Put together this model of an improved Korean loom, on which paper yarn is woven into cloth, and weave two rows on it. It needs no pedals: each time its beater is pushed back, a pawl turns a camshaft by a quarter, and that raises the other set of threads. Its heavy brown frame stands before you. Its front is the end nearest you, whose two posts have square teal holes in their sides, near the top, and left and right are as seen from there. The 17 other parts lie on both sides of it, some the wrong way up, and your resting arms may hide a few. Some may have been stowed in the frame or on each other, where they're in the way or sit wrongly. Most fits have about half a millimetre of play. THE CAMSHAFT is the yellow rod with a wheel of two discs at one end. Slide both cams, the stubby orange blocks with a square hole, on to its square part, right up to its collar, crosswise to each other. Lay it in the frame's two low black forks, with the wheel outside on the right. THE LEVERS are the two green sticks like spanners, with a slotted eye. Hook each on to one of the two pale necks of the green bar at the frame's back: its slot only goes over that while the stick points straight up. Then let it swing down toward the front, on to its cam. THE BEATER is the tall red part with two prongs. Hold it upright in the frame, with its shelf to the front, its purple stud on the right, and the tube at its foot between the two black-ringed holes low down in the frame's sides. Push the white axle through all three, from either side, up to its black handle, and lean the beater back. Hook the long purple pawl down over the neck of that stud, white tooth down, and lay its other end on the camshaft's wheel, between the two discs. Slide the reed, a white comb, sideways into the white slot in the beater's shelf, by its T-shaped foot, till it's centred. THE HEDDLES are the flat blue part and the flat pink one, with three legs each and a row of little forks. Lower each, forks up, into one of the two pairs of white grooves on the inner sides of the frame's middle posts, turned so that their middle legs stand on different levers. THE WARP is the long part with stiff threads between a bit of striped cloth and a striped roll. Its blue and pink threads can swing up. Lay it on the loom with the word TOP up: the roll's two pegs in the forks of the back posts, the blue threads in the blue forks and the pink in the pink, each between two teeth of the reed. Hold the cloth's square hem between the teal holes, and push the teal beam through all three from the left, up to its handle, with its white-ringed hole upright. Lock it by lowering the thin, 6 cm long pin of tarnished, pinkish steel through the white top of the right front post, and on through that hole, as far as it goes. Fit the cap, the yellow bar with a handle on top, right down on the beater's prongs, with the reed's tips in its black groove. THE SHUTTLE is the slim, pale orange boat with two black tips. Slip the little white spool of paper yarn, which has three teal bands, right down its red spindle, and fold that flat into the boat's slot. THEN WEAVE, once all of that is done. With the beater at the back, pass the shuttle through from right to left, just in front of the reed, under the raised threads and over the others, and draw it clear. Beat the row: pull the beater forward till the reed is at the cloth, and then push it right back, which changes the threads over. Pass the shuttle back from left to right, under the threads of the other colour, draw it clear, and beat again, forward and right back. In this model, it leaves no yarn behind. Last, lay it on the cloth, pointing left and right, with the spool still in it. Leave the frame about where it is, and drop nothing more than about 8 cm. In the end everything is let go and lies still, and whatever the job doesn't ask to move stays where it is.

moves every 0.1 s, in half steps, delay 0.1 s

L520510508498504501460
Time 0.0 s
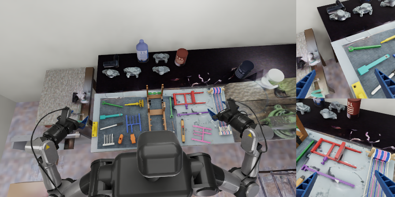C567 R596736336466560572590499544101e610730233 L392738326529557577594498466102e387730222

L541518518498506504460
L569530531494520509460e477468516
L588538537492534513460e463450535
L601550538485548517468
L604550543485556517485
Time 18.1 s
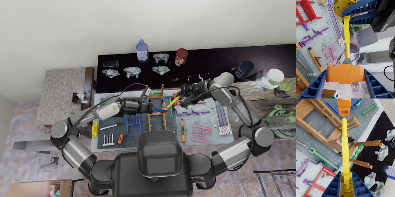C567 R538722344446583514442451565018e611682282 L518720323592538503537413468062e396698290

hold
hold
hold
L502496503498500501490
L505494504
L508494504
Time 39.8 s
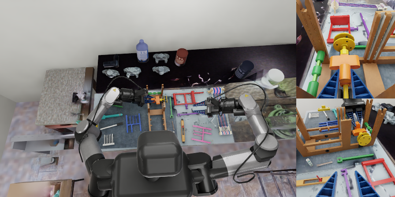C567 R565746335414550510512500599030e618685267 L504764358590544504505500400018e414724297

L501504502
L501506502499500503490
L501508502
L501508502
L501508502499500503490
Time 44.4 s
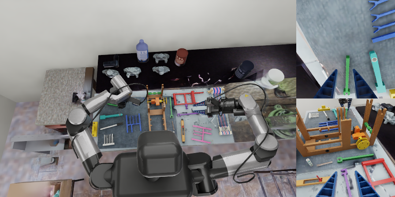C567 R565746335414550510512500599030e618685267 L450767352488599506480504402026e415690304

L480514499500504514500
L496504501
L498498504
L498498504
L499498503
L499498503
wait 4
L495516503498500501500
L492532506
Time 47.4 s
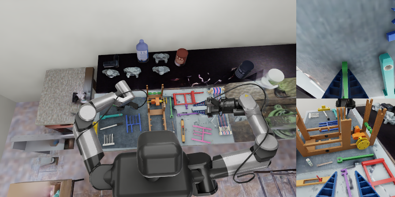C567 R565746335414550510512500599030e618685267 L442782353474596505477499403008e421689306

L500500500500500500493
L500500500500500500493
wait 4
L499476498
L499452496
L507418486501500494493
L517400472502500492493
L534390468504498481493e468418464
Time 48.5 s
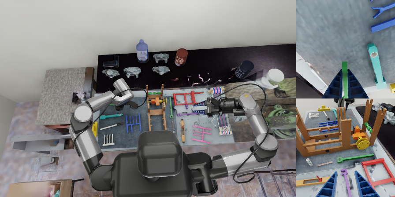C567 R565746335414550510512500599030e618685267 L442774351475597504477498403008e419684305

L548388468504496471493e467420457
L561390480505492461493
L579400488505492451493
L597414500505490439493
L604424507502490431493
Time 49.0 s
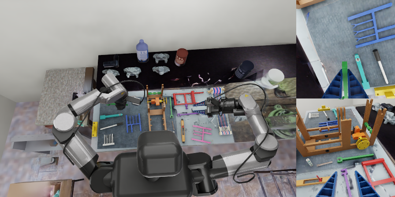C567 R565746335414550510512500599030e618685267 L459745343510599506484508402008e408670295

L608440521499488426493
L611450529497488425493
L611466539493490425493
L609474547490490425493
L605488559487492427493
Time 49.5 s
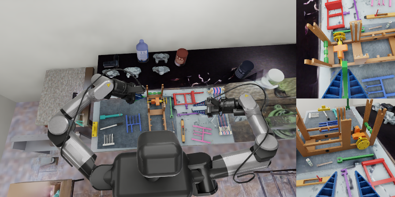C567 R565746335414550510512500599030e618685267 L489731350570571508500511401008e403680294

L599496568488494431493e547630545
L576506574489496445493e569618545
L558508572490498456493
L531506561493498476493
L517506547497500488493
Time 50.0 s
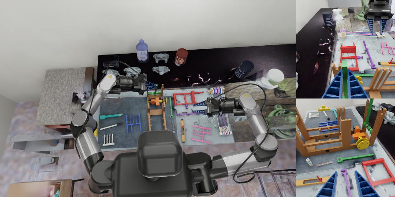C567 R565746335414550510512500599030e618685267 L508731366595532506506502400008e415704303

L506498527
L504498509
hold
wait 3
L500498500502500499493
L500500500506500498493
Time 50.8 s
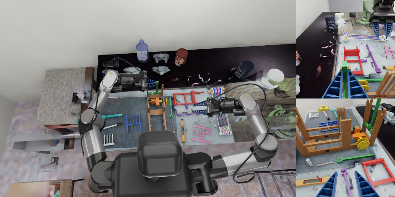C567 R565746335414550510512500599030e618685267 L510732372596527506506500400008e424707307

L500506500
L497512502
L498512501
L500512500
L500514500
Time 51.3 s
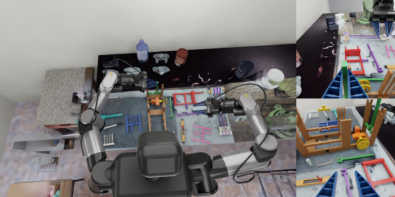C567 R565746335414550510512500599030e618685267 L510733372596526506506503400008e424708306

L500514500
L500514500
L500514500
L498514501
L498512501
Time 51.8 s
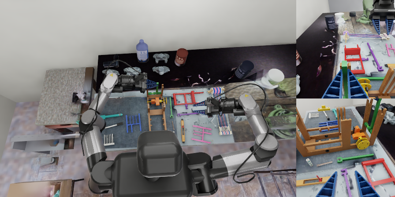C567 R565746335414550510512500599030e618685267 L510735372596526506506503400008e425709306

L500508500
L500504500
hold
hold
hold
L500504476523498502493
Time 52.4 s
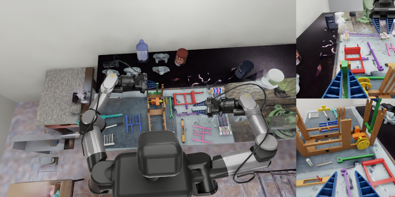C567 R565746335414550510512500599030e618685267 L510736372596526506506502400008e423710305

L503506450547500505493
L500514435555500504493
L498518436557500503493
L497512463532500500493
L497504488
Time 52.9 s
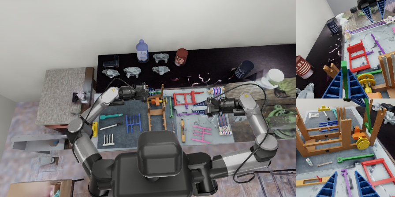C567 R565746335414550510512500599030e618685267 L511739361596524516505541409008e407715296

hold
hold
hold
R485512510492506496486 L498500501500500500514
R472522519482510491486 L498500501500500500508
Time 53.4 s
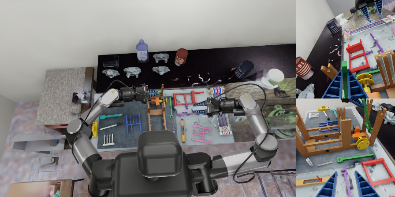C567 R565747335415551511513501599028e618685268 L511739360596523517505543410009e405715295

R458526523469518482491 L500500500500500500505
R457526529459528475500
R454522528456534470500 L500488493
R457520526458534470500 L501476487
R467508520475522481500 L503482493
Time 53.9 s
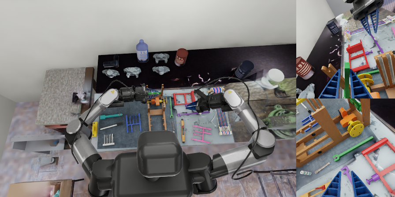C567 R557755341430571508541530586017e616686273 L511738359596523517506542410016e404715295

R467508520476528478500 L504472488
R470520520465540470500 L503456479
R470510516479526480500 L502464484
R469510518480528477500 L466498477495498503500
R471522522470548467500 L428520464489496505500
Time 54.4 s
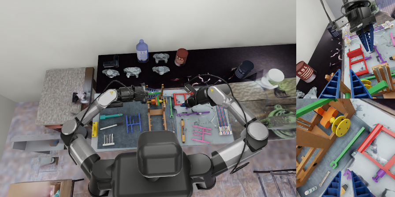C567 R550758345446584506566538565017e612687282 L511730356596523517506543410016e401710294

R454522528474552465500 L397532454480492509500
R457524529475552463500e428512580 L387534446472490512500
R457524526480546467500e422512574 L381534445468488514500e436468420
R456522527487540473500 L383534444467486515500e447464418
R465520523492526481500 L383534444468484514500
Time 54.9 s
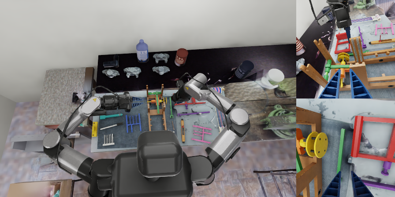C567 R542766351477597501596523516017e596689300 L486737344592534518510524403016e386703278

R468518521497516488500 L383532444468484514500
R485510513498508494500 L396532449475486512500
R493502504 L408526456481488508500
Re494478502 L431522465488492503500
Re494476502 L447518475492496503500
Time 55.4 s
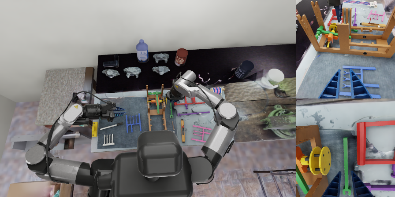C567 R536769355487599499599513502017e586690307 L457745331585549519521501402016e377690259

R505498504 L475508488
L492502498
hold
hold
hold
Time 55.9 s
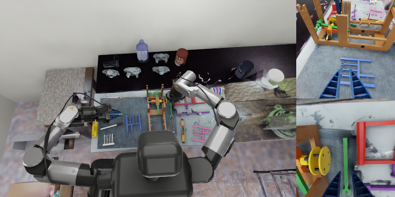C567 R536769355487599500599513502017e585687307 L452747328585550519522499403016e377688256

hold
hold
hold
hold
R497516499
R497534499
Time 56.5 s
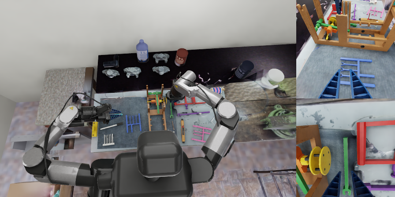C567 R536769355487599500599513502017e585687307 L452747328585550519522499403016e377688256

R496546498498500501500
R495550496
R496544498
R495538496
R496524498
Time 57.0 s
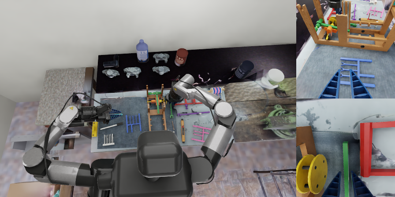C567 R535778355486599500599514501017e584691308 L452747328585550519522499403016e377688256

R498516497
R500508500
R499504498
R497502499
R497502499
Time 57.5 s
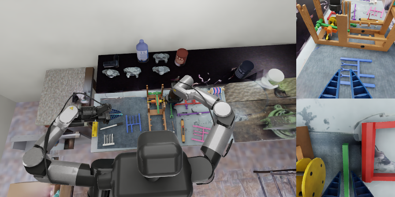C567 R535782355486599500599514501017e584693309 L452747328585550519522499403016e377688256

R499502498
hold
hold
R500502500501500502483
R500502500501500502483
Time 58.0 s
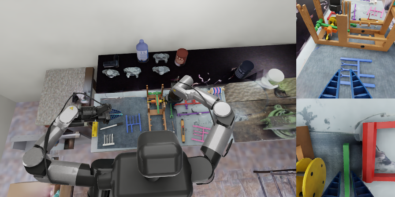C567 R535782355486599500599514502013e584693309 L452747328585550519522499403016e377688256

R500500500500500500492
R500500500500500500492
R501500502500500500492
hold
hold
hold
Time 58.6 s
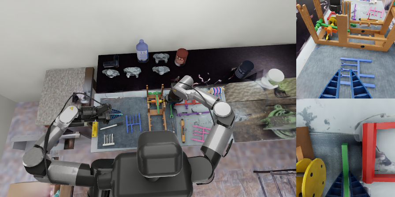C567 R535782355486599500599514502008e584692308 L452747328585550519522499403016e377688257

hold
R499474498 L519482504502502499507
R499448498 L539464508503504498507
R495408503502496503492 L568436515508510490500
R495384503503494505492 L583420519512514485500
R489368502506484513492 L595408520515520480500
R484362498508476519492 L598406521516522477500
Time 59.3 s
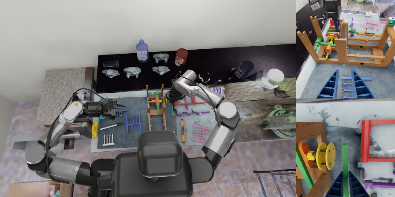C567 R535767354485599499599515504008e585686307 L464736331588544516517501402022e378690261

R478364493513466527492 L599404522518520476500
R471366488520456533492 L598404521518520476500e536548572
R467380483527448540492 L587414519514516478500e540540567
R463392481532442544492 L579422517512512482500
R467418479537442545492 L559442513506506491500
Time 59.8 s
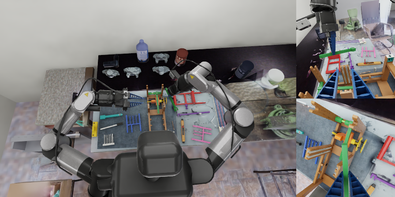C567 R527731351456590502579538548008e595678299 L490711336598522503500513401022e386700279

R464434479543444546492 L546458510504502495500
R466452477547450545492 L522482507
R466462477549454544492 L507494503
R468476474553460544492
R466482475556462544492
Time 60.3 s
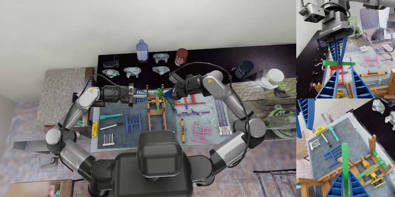C567 R516716345422562505527527593008e606683289 L497703338598518502499516401022e391700285

R474496476552470538492
R475502481545478535492
R483512485534486525492
R487516487524492518492
R493510493511496509492
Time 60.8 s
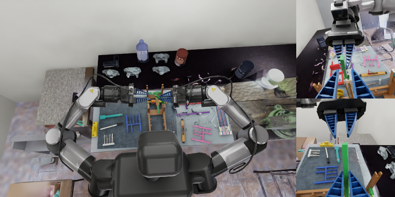C567 R510715340406534506501488599008e612692282 L497703338598518502499516401022e391700285

R496504498
hold
hold
hold
L522504500502506503500
L542508501503510505500
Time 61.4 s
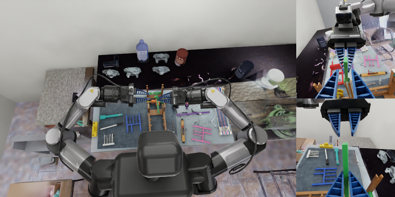C567 R509716339405531505501485599008e613695281 L498704338598519502499516401022e391700285

L550508495502510503500
L543508495
L527506497
L514504496
L506500498
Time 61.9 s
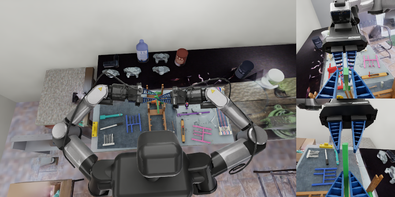C567 R509716339405531505501485599008e613695281 L507705338598521498494517402022e396701291

L503500498
hold
hold
hold
L502500499500500500478
L502500499500500500478
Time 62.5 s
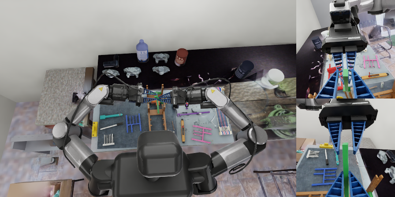C567 R509716339405531505501485599008e613695281 L507705338598521498494517402022e397701291

L502500499500500500491
L500500500500500500493
L500500500500500500493
L500500500500500500493
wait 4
R501500497500500500514
R501500497500500500514
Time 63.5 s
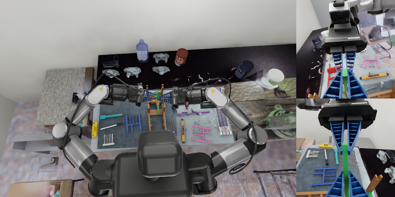C567 R509716340405531506501485599008e613695281 L507705338598521498494517402008e397701291

R500500500500500500511
R503502505
hold
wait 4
R514496500
R531490499
